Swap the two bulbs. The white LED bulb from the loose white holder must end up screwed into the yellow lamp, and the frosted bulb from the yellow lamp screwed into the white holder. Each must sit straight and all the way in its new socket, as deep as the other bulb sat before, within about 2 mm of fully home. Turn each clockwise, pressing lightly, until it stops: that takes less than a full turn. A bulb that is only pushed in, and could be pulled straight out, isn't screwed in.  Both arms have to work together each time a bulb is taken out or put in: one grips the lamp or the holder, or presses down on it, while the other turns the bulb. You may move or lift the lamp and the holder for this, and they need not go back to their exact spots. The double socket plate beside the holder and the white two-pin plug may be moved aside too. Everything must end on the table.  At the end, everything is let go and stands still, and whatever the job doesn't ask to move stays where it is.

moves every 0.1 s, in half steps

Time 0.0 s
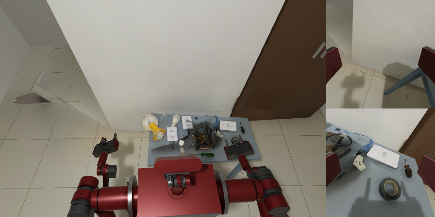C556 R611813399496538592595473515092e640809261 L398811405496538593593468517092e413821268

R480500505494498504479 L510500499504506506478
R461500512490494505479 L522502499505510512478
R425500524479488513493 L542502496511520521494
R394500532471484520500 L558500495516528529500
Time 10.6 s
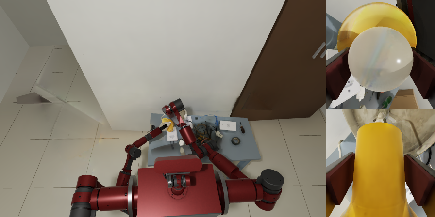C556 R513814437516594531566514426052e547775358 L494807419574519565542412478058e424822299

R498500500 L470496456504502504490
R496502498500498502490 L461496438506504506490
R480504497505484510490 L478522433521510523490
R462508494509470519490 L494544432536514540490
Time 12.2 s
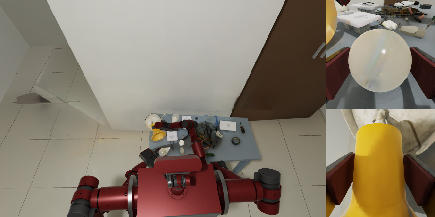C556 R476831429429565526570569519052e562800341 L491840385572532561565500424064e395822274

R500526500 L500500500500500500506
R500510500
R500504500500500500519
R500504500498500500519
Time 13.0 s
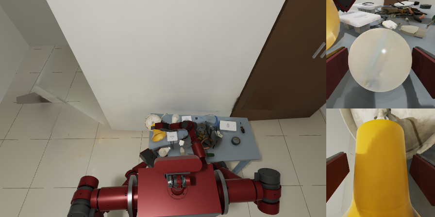C556 R476834429428565525569570519072e562801341 L491840385572532561565499424071e395822274

hold
R506494498 L492496494
R514488495 L483494485
R533472490 L471484476504500504500
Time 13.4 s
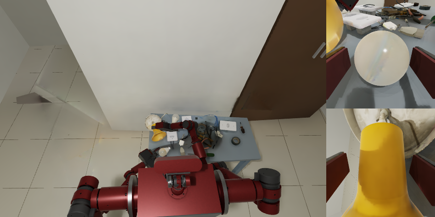C556 R478831429428564525569570519072e563801341 L489838383572532562565501424071e392821273

R551460487500502498500 L464476470508502508500
R568458500491514485477 L469464482525510519500
R581456512483522475477 L478456499542516532500
R589470529476530463493 L485450509552518541500
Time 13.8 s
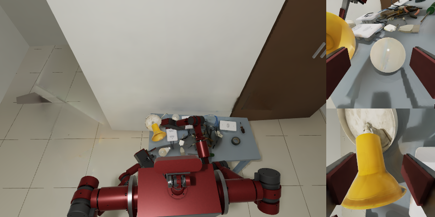C556 R494824429441577526580560503051e564799344 L483830381571531563556530423071e384819272

R592484543470538452500 L489442515558520543500
R588500547472538452500 L489442517558520545500
R582512544474536455500 L489442517560520545500
R558514531480524467500 L491442518560522545500
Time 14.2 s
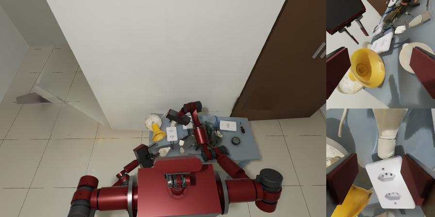C556 R512825438477595519591528469050e563787360 L480817384571526565526577441071e374817282

R535510518487514481500 L491442518558522545500
R518504509494508492500 L489442517558520543500
R504500502 L489444517556520541500e455474560
L493460514540514530500e472480545
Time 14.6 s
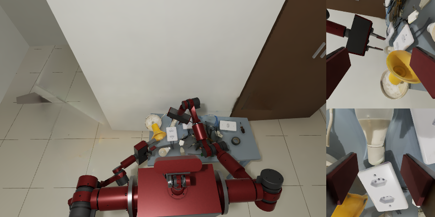C556 R515826440484597516591521464050e562782364 L478805388573521565492597477071e363812296

L496474508525508519500
L498488504513504511500
hold
hold
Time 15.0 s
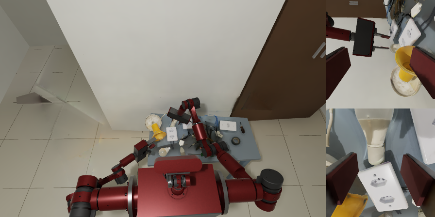C556 R515826440484597516591521464050e562782364 L478802389574521564484598486071e360810300

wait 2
R496510504
R492520508502496502500
R487542511502494504500
R481558515502494504500
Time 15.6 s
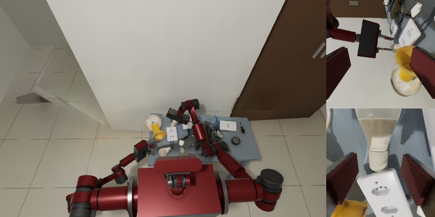C556 R513832442482597517591523467050e563782364 L478802389574521564484598486071e360810300

R485558511
R487552509
R492532506
R498514502
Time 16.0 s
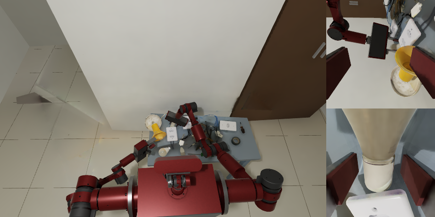C556 R511842443482597517592523467050e563783364 L478802389574521564484598486071e360810300

R498506502500500500460
R498504500500500500460
R500502500500500500470
R500500500500500500470
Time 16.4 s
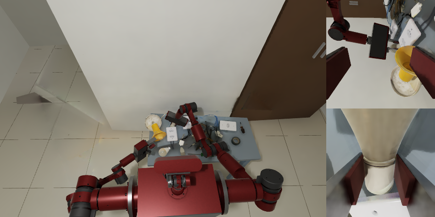C556 R511842443482597517592523467031e563782364 L478802389574521564484598486071e360810300

R500500500500500500470
R500500500
R500498506
R499496510
R499492512
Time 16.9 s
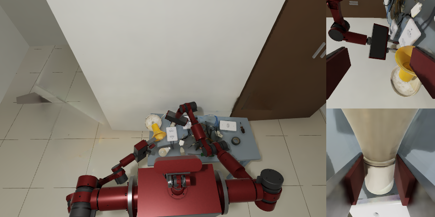C556 R511842444482597516592523467031e563781365 L478802389574521564484598486071e361810300

R501486512
R502458506 Le513510485
R500436502 Le515512483
R496428494502484498490
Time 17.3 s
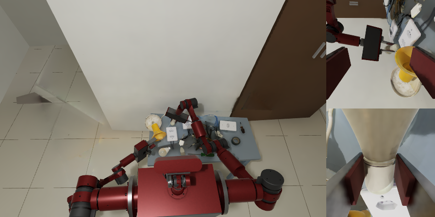C556 R511832446482597516593523470031e563778367 L478803389574521564484598486071e362811298

R495426484504468496490
R493442472506444494490
R490456461507424490490
R488462457509418490490e490494497 Le517510483
